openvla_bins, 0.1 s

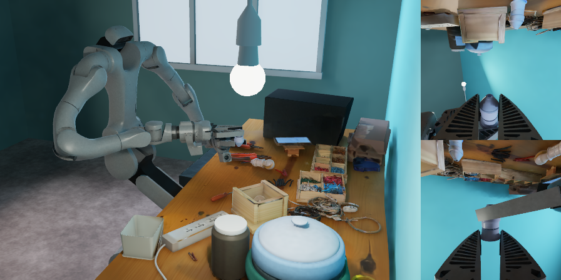R 115 -37 1766, 100 -4 5, -6 -35 93, 42. L 114 12 1782, 33 5 -94, 94 -12 32, 40. Camera 828, 0 -94 -34

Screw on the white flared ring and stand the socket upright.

128 128 128 128 121 125 78 128 128 128 128 128 128 55
